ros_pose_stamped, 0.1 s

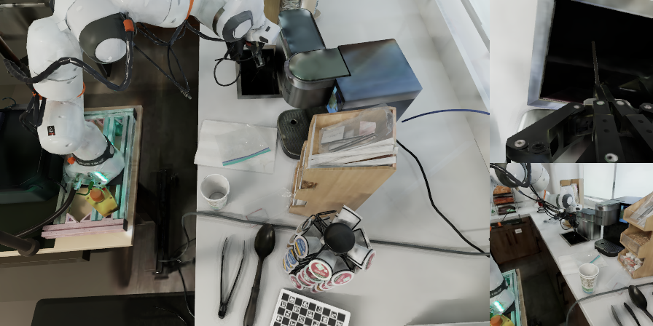R 603 293 93, 17 3 -98, -16 99 0, 2. Camera 473 -572 1002, 4 45 -89, 100 -8 0
pose: {position: {x: 0.6027, y: 0.2931, z: 0.0935}, orientation: {x: -0.079, y: 0.993, z: 0.009, w: 0.087}}
gripper: {position: 0.0023}

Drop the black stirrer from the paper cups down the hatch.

pose: {position: {x: 0.6125, y: 0.2985, z: 0.0854}, orientation: {x: -0.074, y: 0.994, z: 0.011, w: 0.082}}
gripper: {position: 0.0004}
